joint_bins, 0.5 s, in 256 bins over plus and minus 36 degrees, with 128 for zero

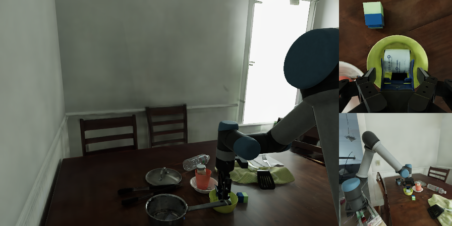R joints -216 -65 113 -138 -90 105, 515 -215 73, 0 0 -100, -62 79 0, 72. Camera 196 566 593, 60 -77 -22, -78 -62 2

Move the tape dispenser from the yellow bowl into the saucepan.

128 128 128 128 128 128 204
